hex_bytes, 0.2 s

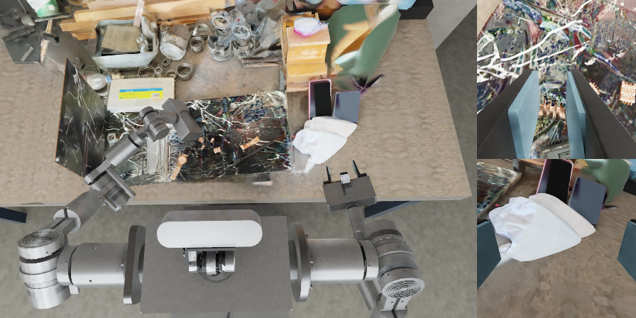R 360 1071 325, -2 37 93, 95 -29 14, 82. L -152 1115 525, 46 84 30, 53 1 -85, 17. Camera 1207, 0 95 32, 100 0 0

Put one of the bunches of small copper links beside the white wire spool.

8008008008008008000007F77FA8037FF7F67F9F3D
